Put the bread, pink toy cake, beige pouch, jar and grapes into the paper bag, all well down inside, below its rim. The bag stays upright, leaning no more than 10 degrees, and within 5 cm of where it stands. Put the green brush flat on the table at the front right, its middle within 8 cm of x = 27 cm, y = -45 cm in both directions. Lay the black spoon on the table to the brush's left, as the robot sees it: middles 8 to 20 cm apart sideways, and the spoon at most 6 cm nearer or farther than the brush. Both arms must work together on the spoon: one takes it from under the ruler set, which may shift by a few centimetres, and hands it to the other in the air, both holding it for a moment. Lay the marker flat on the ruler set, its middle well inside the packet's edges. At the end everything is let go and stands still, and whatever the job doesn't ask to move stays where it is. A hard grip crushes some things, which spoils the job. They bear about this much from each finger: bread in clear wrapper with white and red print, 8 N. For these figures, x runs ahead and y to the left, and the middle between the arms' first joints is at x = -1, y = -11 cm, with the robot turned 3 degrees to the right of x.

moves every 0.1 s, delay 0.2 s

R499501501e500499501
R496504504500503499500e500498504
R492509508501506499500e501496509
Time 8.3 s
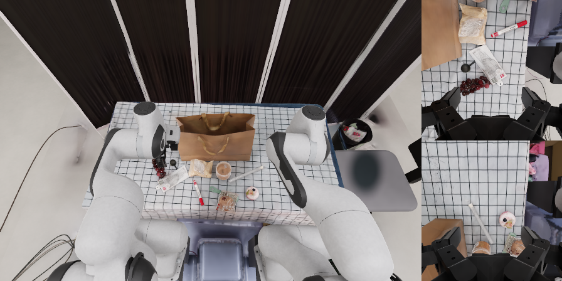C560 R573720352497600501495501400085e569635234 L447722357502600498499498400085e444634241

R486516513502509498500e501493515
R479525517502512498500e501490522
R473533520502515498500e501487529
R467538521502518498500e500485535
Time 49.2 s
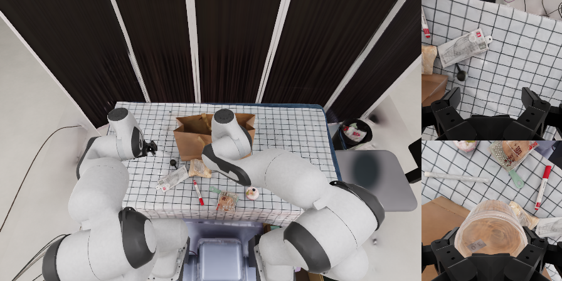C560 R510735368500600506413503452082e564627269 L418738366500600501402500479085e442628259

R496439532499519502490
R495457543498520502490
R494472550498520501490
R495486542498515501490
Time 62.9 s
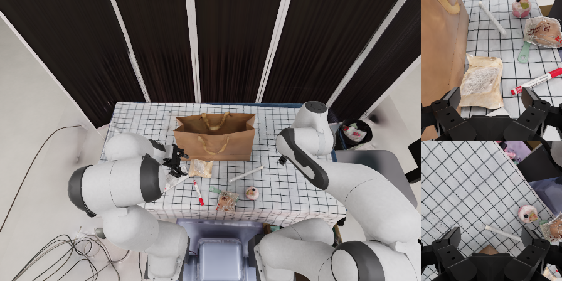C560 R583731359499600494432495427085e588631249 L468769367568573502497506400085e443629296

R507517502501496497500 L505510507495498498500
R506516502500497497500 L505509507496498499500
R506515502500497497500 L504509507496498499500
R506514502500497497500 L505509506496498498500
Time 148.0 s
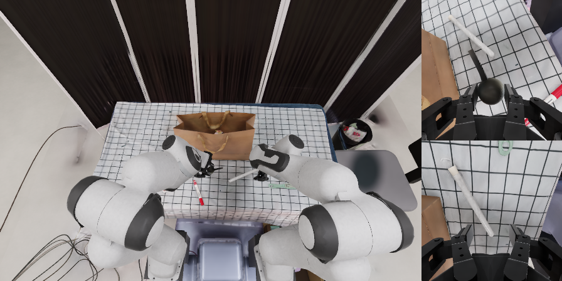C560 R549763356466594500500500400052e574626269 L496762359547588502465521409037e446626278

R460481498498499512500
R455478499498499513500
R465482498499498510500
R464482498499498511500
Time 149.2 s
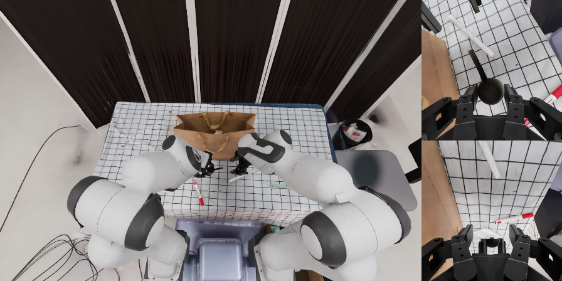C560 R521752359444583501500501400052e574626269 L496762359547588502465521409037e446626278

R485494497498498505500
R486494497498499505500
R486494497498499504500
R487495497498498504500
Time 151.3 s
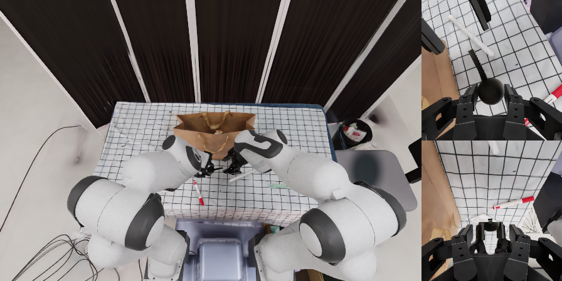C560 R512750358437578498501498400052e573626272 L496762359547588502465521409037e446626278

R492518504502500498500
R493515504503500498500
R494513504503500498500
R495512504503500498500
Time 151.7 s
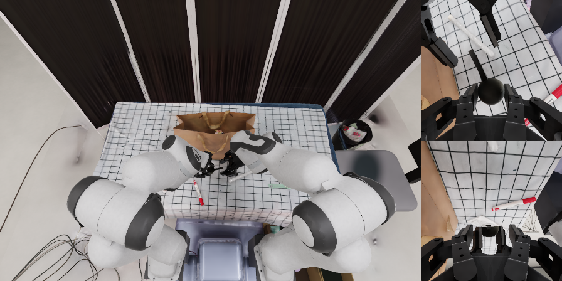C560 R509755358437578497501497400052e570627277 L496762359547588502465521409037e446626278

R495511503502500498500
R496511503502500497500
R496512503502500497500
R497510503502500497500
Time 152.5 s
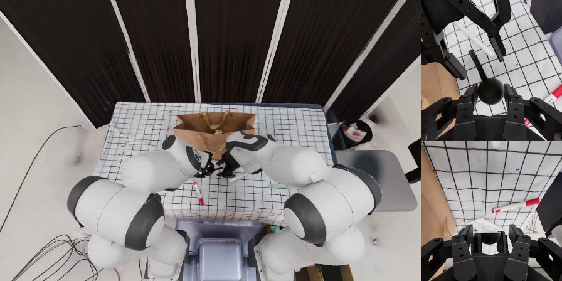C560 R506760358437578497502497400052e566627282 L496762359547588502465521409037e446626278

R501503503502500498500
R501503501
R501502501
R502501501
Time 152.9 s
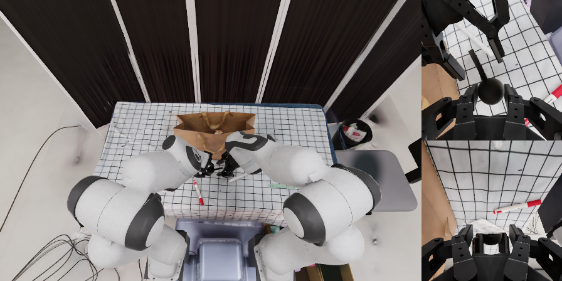C560 R506760359438578498502499400052e566627282 L496762359547588502465521409037e446626278

hold
hold
hold
hold
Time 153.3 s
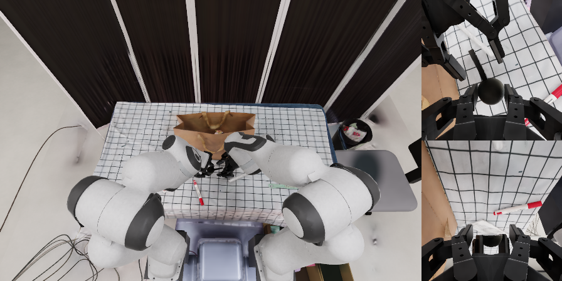C560 R506760359439579499502499400052e566627283 L496762359547588502465521409037e446626278

hold
hold
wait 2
R499500499500500500460
R499500499500500500460
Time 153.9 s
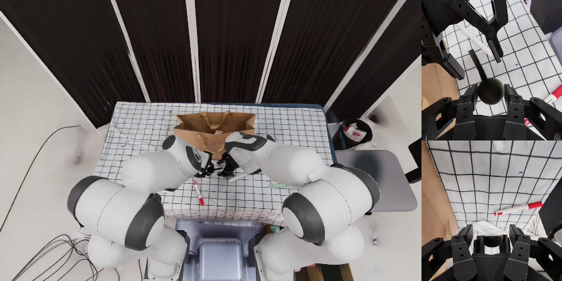C560 R506760359439579499501499400052e566627283 L496762359547588502465521409037e446626278

R500500499500500500460
R500500500500500500460
R500500500500500500469
R500500500500500500478
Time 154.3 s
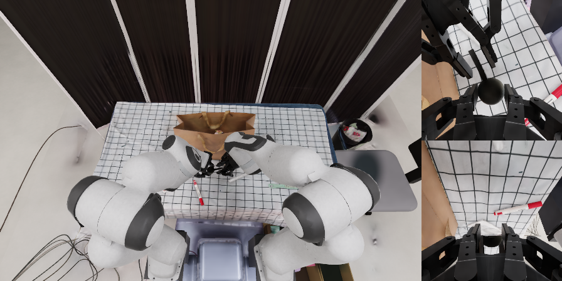C560 R506760359439579499501499400022e566627283 L496762359547588502465521409037e446626278

R500500500500500500487
R501500500500500500493
R501500500500500500493
R501500500500500500493
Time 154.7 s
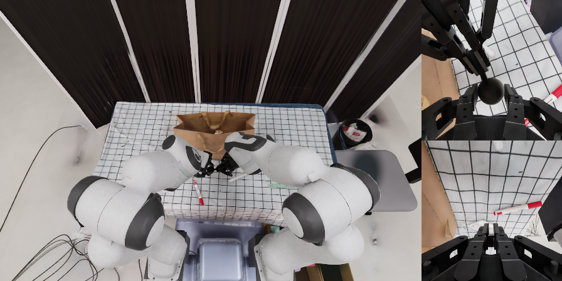C560 R506760359439579499502499400007e566627283 L496762359547588502465521409037e446626278

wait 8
L501500500500500500524
L501500500500500500524
L501500500500500500524
L501500500500500500517
L501500500500500500508
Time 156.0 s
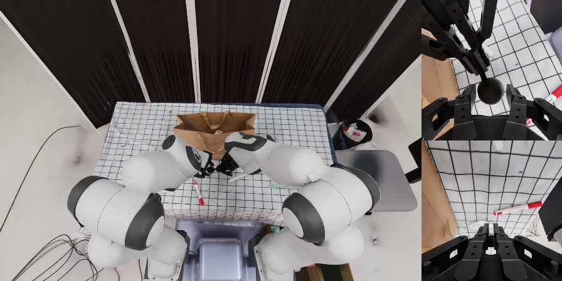C560 R506760359439579499501499400007e566627283 L496762359547588502465521409053e446626279

R499500499
R498500499
R498500499
R498500499
R499500499
R499500499
R499500499
R499500499
hold
L493490499500501501500
L486479497501502502500
L481479491501508506500
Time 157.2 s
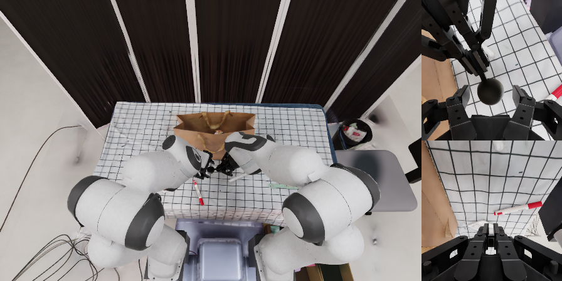C560 R506760359439579499502500400007e566627283 L496762359547588502464521409061e445626278

L477480486502512510500
R511502500 L479489480502515513500
R523504501 L481499475502517515500
R536508499 L484505474502516515500
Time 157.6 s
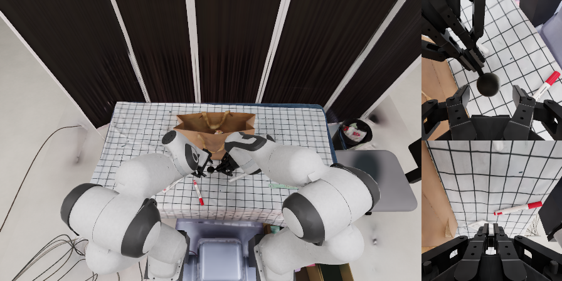C560 R506760359439579499502500400007e566627283 L492759358541591498452520414061e444626274

R545510498500500502493 L485508476501515514500
R548510496 L486508479500513512500
R548511493500500504493 L486508482500512512500
R546512490500500505493 L486507483500512512500
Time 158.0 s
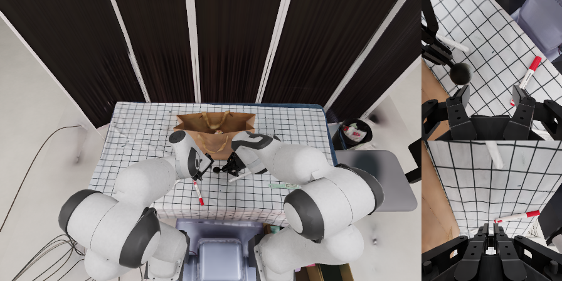C560 R515763359439579499501500400007e567627283 L490760353528596493434514426061e444626270

R544512488500499506493 L486508484499512511500
R544514488500499507493 L486508484499512511500
R545515488499499507493 L485509484498512511500
R544516489499499506493 L486510485498512511500
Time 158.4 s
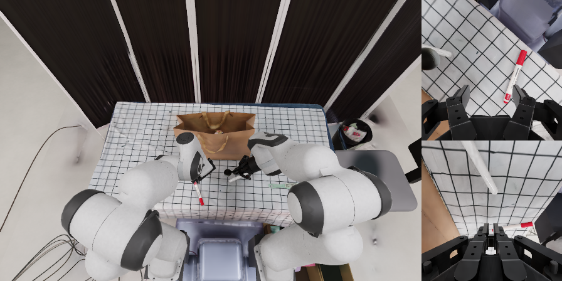C560 R529767357435576499501500400007e570628284 L488763348517598490422507438061e445627270

R544516489499499506493 L486511485497512511500
R544517489500499506493 L486512486497513512500
R543517490500499507493 L486512487497513511500
R543519491500499507493 L487510489497511510500
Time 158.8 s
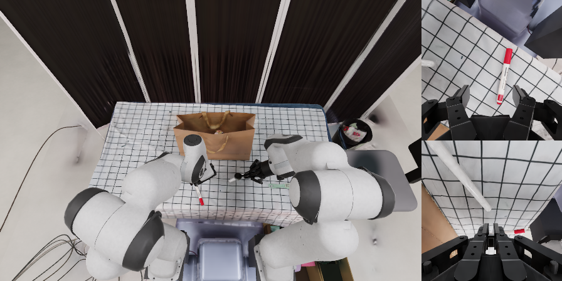C560 R543771353430572499501500400007e573628288 L486765344506599486413498450061e447626270

R543522492499499506493 L489508491497510509500
R540523494499499506493 L489507492497509508500
R529518497499499504493 L491504496498506506500
R518522499499498503493 L493502499499503504500
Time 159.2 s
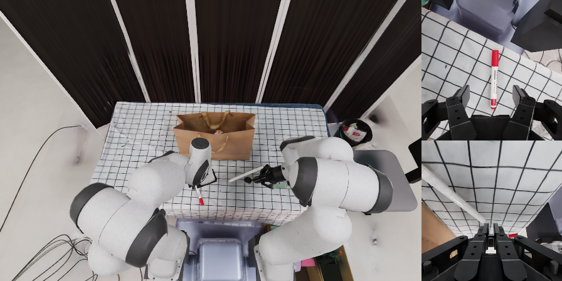C560 R555776349426567500500500400007e575630295 L483769340495598483408489463061e449626273

R509523501 L494500502499501503500
R504524502 L494499503
R503523503 L494498503
R501520505 L494499503
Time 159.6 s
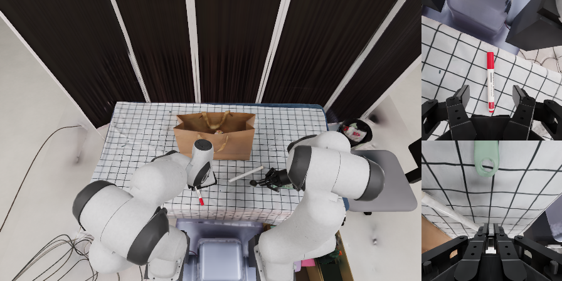C560 R562781347425566499501500400007e575634304 L483770339492598482407486467061e449626274

R500517506 L495499503
R499514507501502502493 L497499502
R498513507501502502493
R498512507501502502493
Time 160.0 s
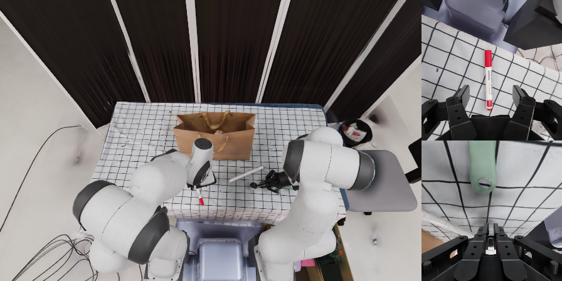C560 R563787347425566497503499400007e574637311 L481769340490598481407485467061e449626274

R498512507501502502493
R498510507501502502493
R498507506501502502493
R497505506501502502493
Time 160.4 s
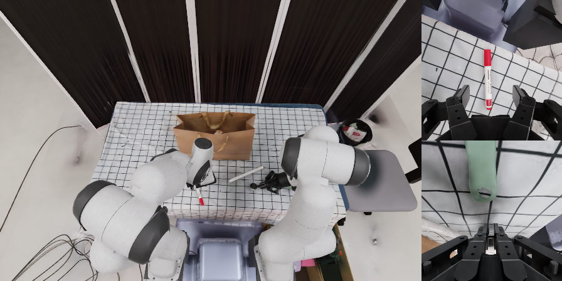C560 R563790347425566497503498400007e574639314 L481769340490598481407484467061e450626274

R497503507501502502493
R497502507502502502493
R497502507502502502493
R498502505
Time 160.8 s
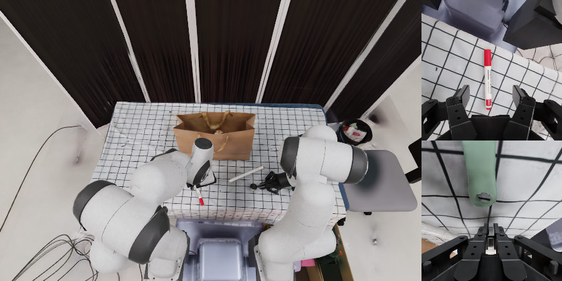C560 R563790347425566497503498400007e574640316 L481769340490598481407484467061e450626274

R499502503
hold
hold
hold
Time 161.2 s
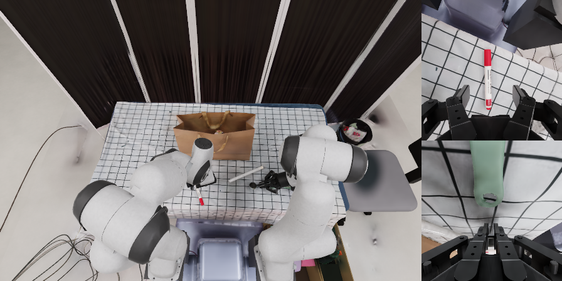C560 R562791348424565499501500400007e574641317 L481769340490598481407484467061e450626274

hold
hold
R500499500500500500538 L498512501500500500490
R500499500500500500538 L496525502500500500490
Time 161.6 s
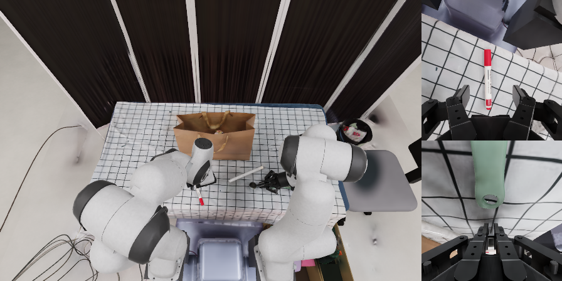C560 R562791348424565499501500400007e574641317 L481769340490598481407484467061e450626275

R500499500500500500536 L495538503500500499493
R500499500500500500527 L494548503
R504489500500500500519 L494549501
R509479500500500500511 L495546499
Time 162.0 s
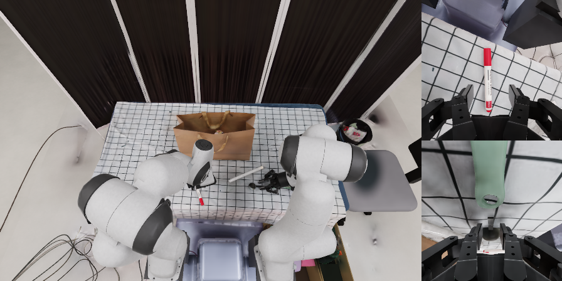C560 R562791348424565499501500400030e574641317 L481774340489598481407483467050e451627280

R515466501500500499500 L496538499
R520454501499500497500 L497532499
R520450501499501496500 L497526501
R519446501500501493500 L498517503
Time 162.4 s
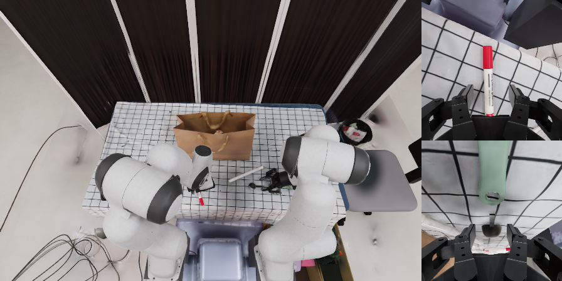C560 R566787349425566498502500400045e575638312 L480787339489597480407483468050e455629295

R517446500500501490500 L498510504
R516450499500501487500 L498505506502499499500
R515453500501502485500 L498502507503499499500
R513458499501502485500 L497501507503499499500
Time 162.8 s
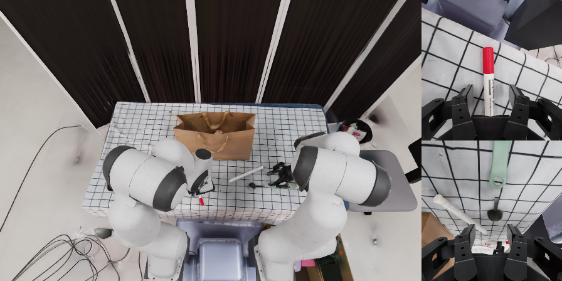C560 R572775352428570497503499400045e578632299 L480791338489597479407483468050e457631300

R511463498501502486500 L497501506503499499500
R509470498501502488500 L497502504
R506480497501502490500 L498502501
R506485496501501491500 L499501499
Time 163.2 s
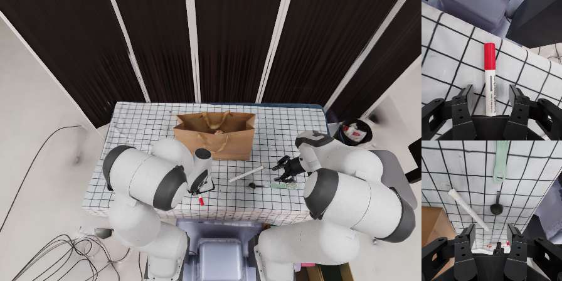C560 R577762354439579498503499400045e580628280 L480791340490598481407484467050e457631301

R506488495501501492500 L499501497
R506490496500501492500 L499500497
R506490497500501492500 L499499498
R506490497501501493500
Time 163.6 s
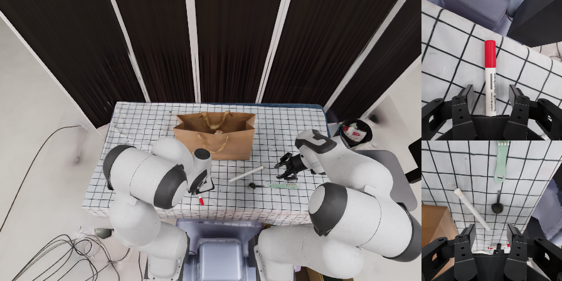C560 R578758354442582498502499400045e580627273 L479792340490598482407484467050e457631301

R506490498501501493500
R506490498501501493500
R505492497501501493500
R503495497501501495500
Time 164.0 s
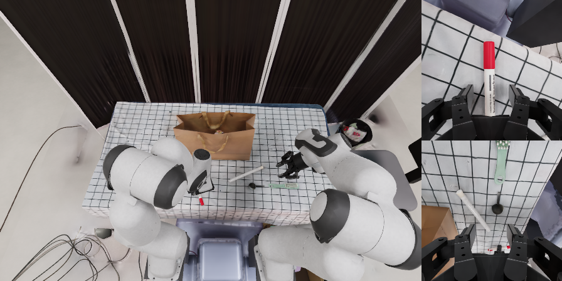C560 R579755354446584498503499400045e580627269 L479792339490598482407484467050e457631301

R502497497500502496500
R502500496500502496500
R502500495500501496500
R502500495500501496500
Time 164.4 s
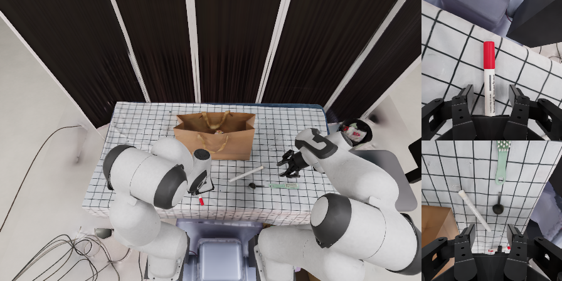C560 R580754355447585498502500400045e580627267 L479792339490598482407484467050e457631301

R501500496501501497500
R501499497
hold
hold
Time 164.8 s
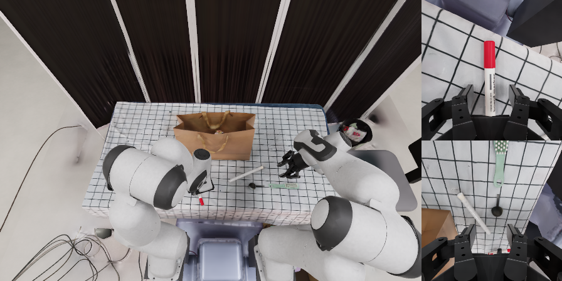C560 R580754354450586499502499400045e580627265 L479792340490598482407485467050e457631301

hold
hold
hold
hold
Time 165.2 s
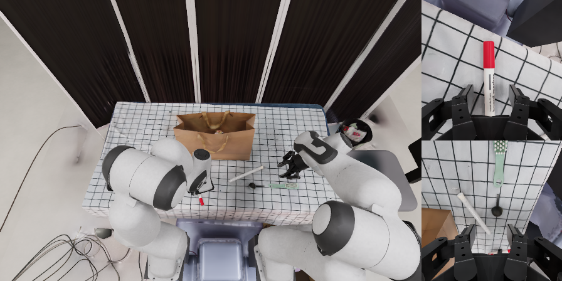C560 R580754353450587500501500400045e580627263 L479791339490598482407485467050e457631301

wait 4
L500500500499500500460
L500500500499500500460
L500500500499500500460
L500500500499500500463
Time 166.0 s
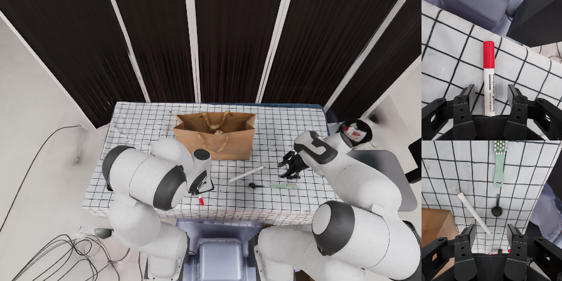C560 R580754353450587500501500400045e580627263 L479791339490598482407485467037e457631301

L500500500499500500472
R500500502 L500500500499500500482
R500499502 L500501500499500500486
R500499502 L501501500499500500486
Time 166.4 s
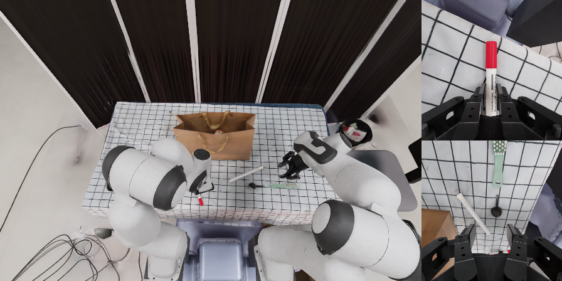C560 R580754353450587499501500400045e580627264 L479791339490598482407484467014e457631301

R500499502 L501501500499500500486
hold
hold
hold
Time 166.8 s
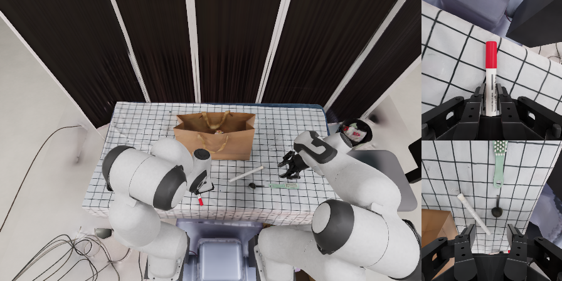C560 R581754354450587499501500400045e580627264 L479791339490598482407484467014e457631301

hold
L500488501
L500475501500501499490
L491464506501509498490
L481455511503517498490
